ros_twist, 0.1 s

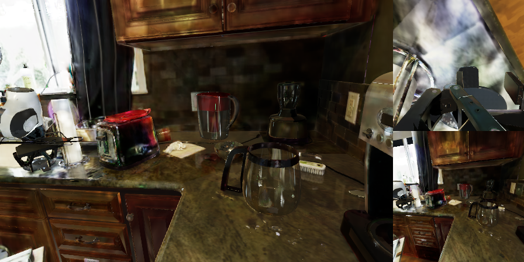R 614 -105 30, 37 7 -93, -21 98 -1, 55. Camera -407 -235 371, 82 -51 -28, -54 -84 -6

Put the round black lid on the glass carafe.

twist: {linear: {x: 0.041, y: 0.000, z: -0.024}, angular: {x: 0.00, y: 0.00, z: 0.00}}
gripper: {position: 0.055}
